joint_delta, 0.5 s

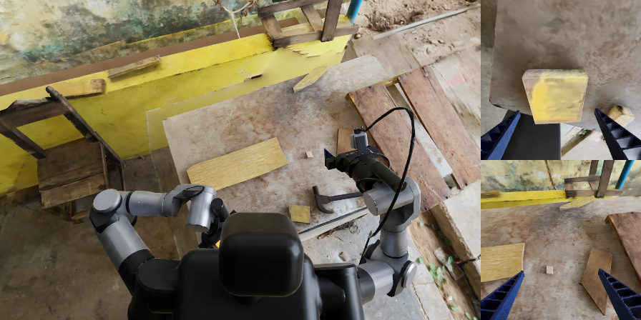R joints -19 -46 -29 -132 -60 91 -82, 443 -317 215, 80 22 -56, 26 -96 -1, 103. L joints -61 54 -56 -140 82 89 -53, 166 75 38, -13 -14 -98, 72 -69 0, 103. Camera 20 1 1140, 37 2 -93, 1 -100 -1

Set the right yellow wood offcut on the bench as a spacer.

L524492471514455486515460
